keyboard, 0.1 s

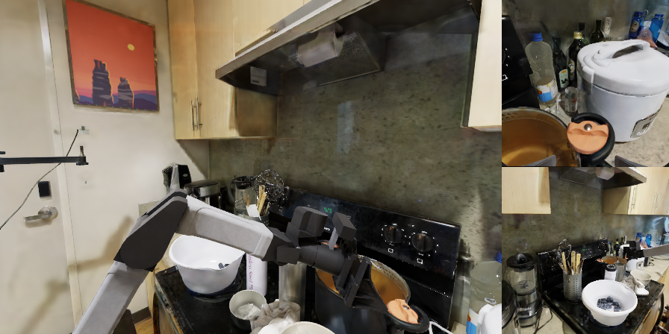R 267 334 399, 94 27 -22, -22 -3 -98, 67. Camera 517, 0 12 99, 100 0 0

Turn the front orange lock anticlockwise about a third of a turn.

> f1 x1
